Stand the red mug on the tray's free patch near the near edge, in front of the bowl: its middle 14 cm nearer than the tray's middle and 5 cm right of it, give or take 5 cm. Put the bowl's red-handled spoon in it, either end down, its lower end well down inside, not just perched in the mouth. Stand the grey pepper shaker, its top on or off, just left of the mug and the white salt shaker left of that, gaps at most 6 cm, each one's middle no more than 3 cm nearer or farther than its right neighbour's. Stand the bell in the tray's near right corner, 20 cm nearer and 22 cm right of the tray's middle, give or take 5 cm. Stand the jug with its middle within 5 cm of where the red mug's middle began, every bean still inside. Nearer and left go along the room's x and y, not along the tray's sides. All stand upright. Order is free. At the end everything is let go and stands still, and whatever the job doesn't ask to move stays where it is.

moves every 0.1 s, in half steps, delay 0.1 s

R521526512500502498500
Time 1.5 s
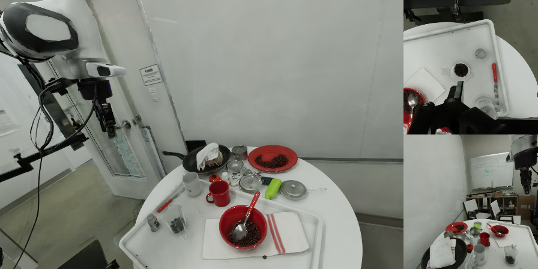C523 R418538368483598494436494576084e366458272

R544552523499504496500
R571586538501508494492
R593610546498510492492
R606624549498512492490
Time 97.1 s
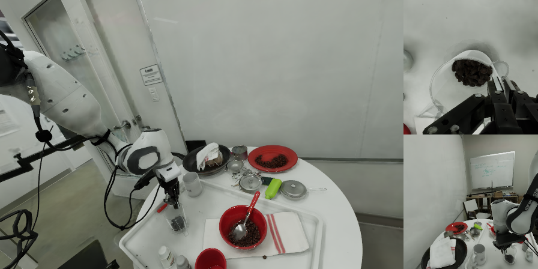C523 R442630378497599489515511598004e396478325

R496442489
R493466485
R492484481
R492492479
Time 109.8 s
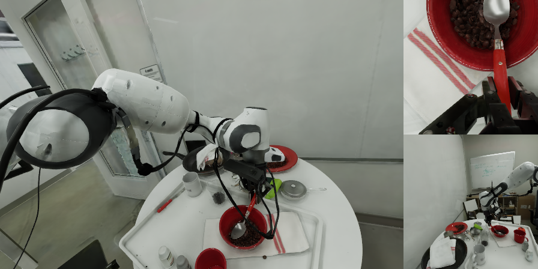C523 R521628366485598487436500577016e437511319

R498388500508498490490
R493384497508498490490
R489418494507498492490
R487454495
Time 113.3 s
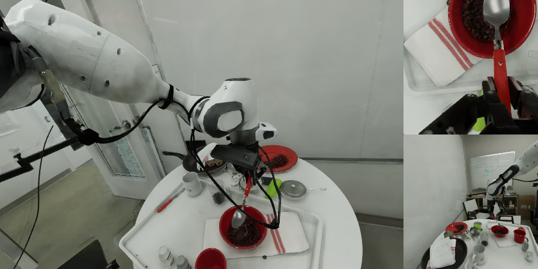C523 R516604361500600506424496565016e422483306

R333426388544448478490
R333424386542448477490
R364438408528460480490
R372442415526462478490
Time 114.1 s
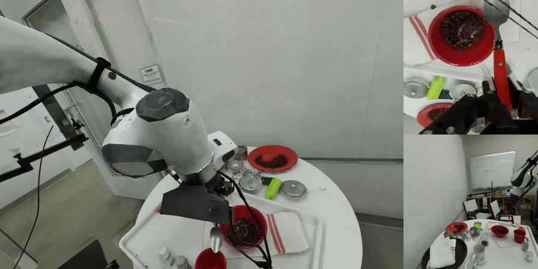C523 R488590339508590542405494530016e395462285

R406472442523466483490
R421500453518472488490
R441526463510482492490
R461550478505490497490
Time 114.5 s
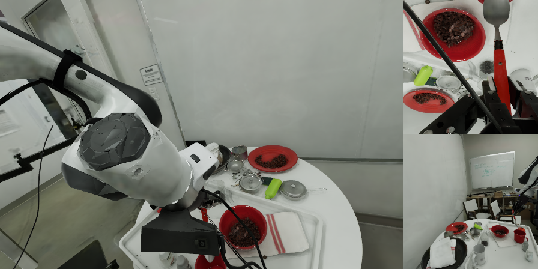C523 R479590332509585551402499518016e389460282

R473566487502492500490
R485576487
R491584486
R495584487
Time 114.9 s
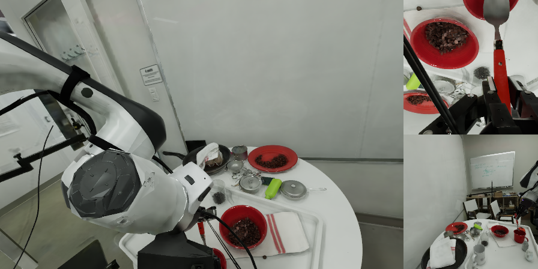C523 R476600330508585553401499516016e393461283

R499580488
R505564493
R507550496
R508534500
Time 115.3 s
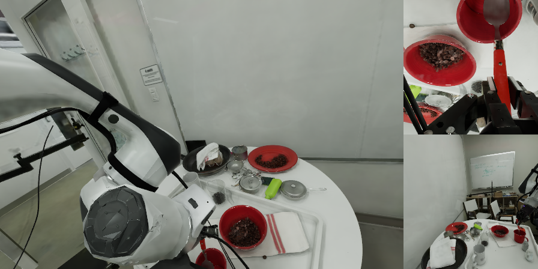C523 R474610328507585552401498516016e401463285

R508522500
R509512502
R507504503
R507500503
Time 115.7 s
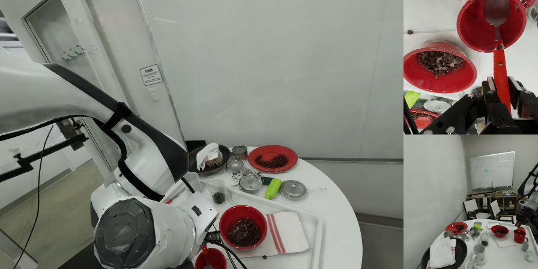C523 R475614328507585552401498515016e405465286

R505498503
R504496501500500498529
R504498501500500498529
R502498502500498498528
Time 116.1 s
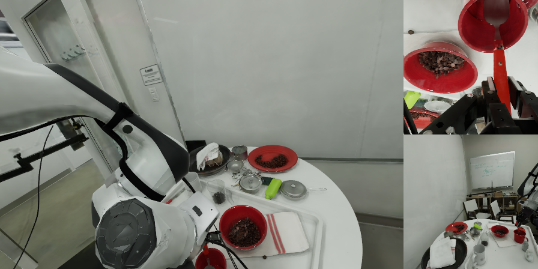C523 R475613328507585552401499516025e405465286

R501498504502498498520
R500498502500500498511
hold
hold
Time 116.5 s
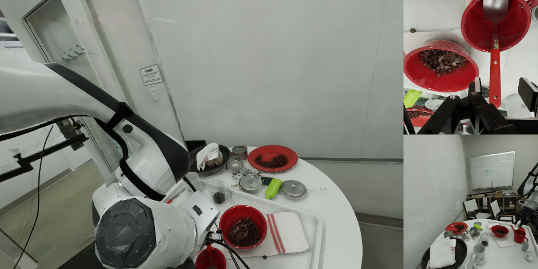C523 R476613328508585552401500515045e405465286

hold
hold
hold
hold
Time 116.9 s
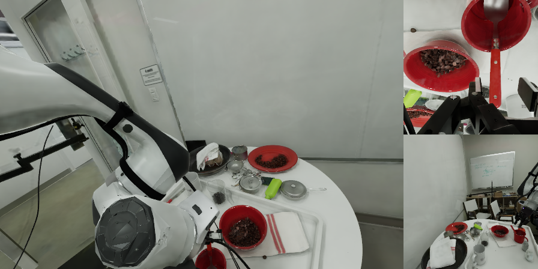C523 R476613328508585552401500515045e404464286

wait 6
R495474485
R493448467
R490412455490500502507
R485382448480500504507
R478370464467500507515
R473370477457500509510
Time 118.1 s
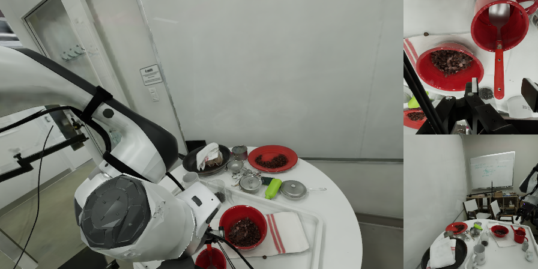C523 R478602321508590543401501515055e394461282

R468380486449500511518
R468392486443502512511
R476400483441504512520
R485402479441506510511
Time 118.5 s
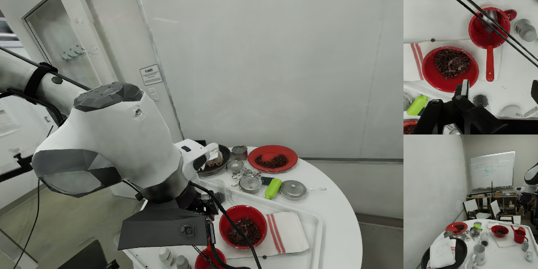C523 R475585321503598518401501513073e379458280

R496430480457506509510
R502458481473506506500
R502486481485504505500
R502500479491504506500
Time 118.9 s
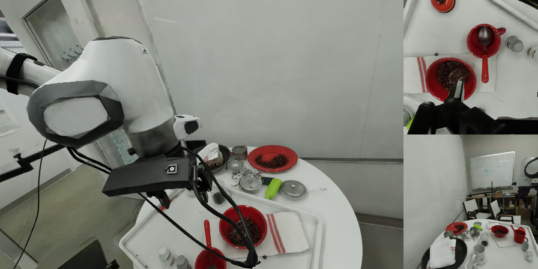C523 R474576321502600503401502514083e373458280

R500502482493502506500
R501502485493502506500
R502500491495502503500
R503500497
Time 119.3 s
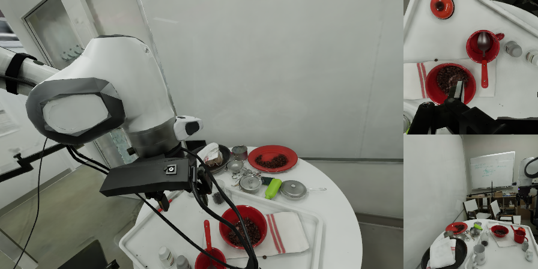C523 R474576319500600500401500515083e373458280

hold
hold
hold
hold
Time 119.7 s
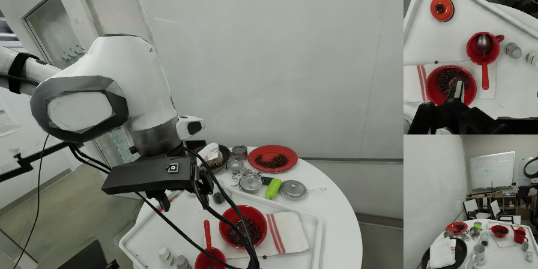C523 R474576319500600500401500515083e374458280

hold
hold
hold
hold
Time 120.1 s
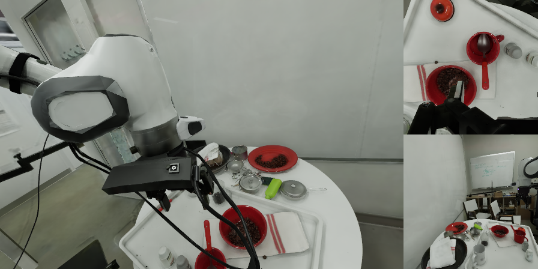C523 R474576319500600500401500515083e374458280

hold
hold
hold
hold
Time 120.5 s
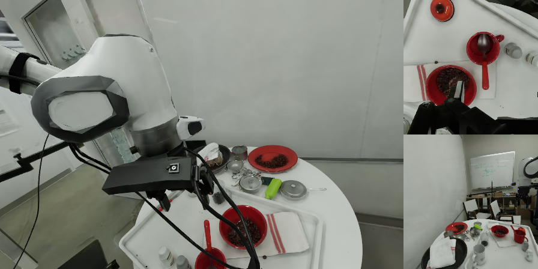C523 R474576319500600500401500515083e374458280

hold
hold
hold
hold
